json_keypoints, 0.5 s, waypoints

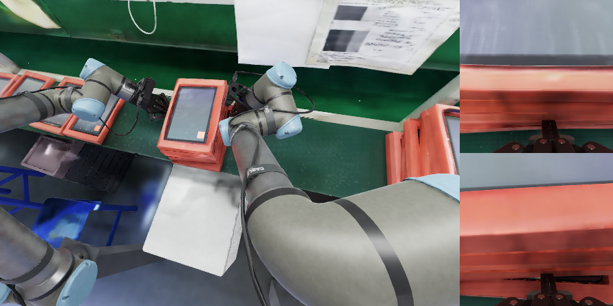R 657 -18 66, -6 61 -79, 100 8 -1, 0. L 635 213 68, 6 -61 -79, -100 -9 0, 0. Camera 274 -212 739, 34 21 -92, 25 -96 -12
{"right": {"points": [663.9, -91.2, 160.7, 646.7, -19.2, 65.7, 666.6, -17.5, 65.5]}, "left": {"points": [628.2, 286.0, 163.4, 624.9, 212.0, 68.5, 644.9, 213.9, 68.4]}}

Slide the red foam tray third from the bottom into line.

{"right": {"points": [668.1, -87.3, 163.6, 650.9, -14.8, 69.1, 670.8, -12.8, 69.0]}, "left": {"points": [628.3, 286.9, 165.2, 626.5, 212.6, 70.4, 646.7, 214.8, 70.5]}}
